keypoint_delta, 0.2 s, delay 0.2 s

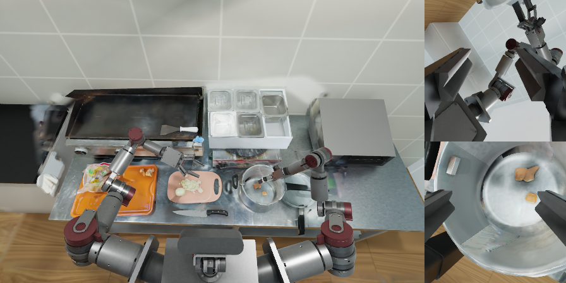R 304 1181 517, -37 92 13, 89 32 31, 80. L -54 1046 513, 90 23 -37, 44 -53 73, 48. Camera 1399, 1 83 55, 100 -1 0

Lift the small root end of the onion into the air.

R500500500496499498504502501 L380633551430657559387636569
